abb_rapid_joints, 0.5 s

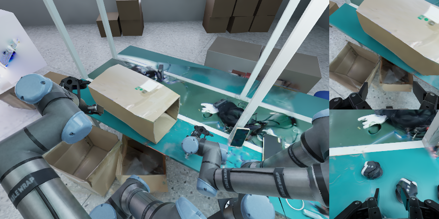R joints -26 -82 -143 -54 55 105, 382 -175 74, 47 -37 -80, -62 -79 0, 46. L joints -45 -53 -111 -86 71 41, 372 364 408, 46 -1 -89, 1 -100 1, 87. Camera -76 66 926, 66 -4 -75, -7 -100 -1
T_ROB_R: MoveAbsJ [-25.5,-82.1,-143.1,-54.1,54.6,105.3], vmax, fine, tool0;
T_ROB_R: g_MoveTo 46.1;
T_ROB_L: MoveAbsJ [-44.6,-53.2,-110.5,-86.4,70.6,41.1], vmax, fine, tool0;
T_ROB_L: g_MoveTo 87.1;

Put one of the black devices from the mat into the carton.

T_ROB_R: MoveAbsJ [-23.6,-85.3,-135.2,-76.5,59.4,134.5], vmax, fine, tool0;
T_ROB_R: g_MoveTo 76.1;
